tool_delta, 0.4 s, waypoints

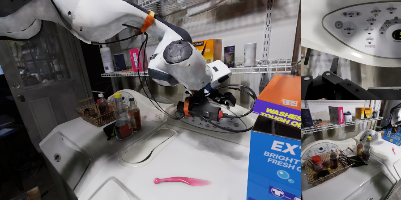R 237 224 564, 52 66 55, -72 -1 69, 88. Camera 417, -4 29 96, 99 12 0

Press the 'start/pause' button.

R500500503500500499501
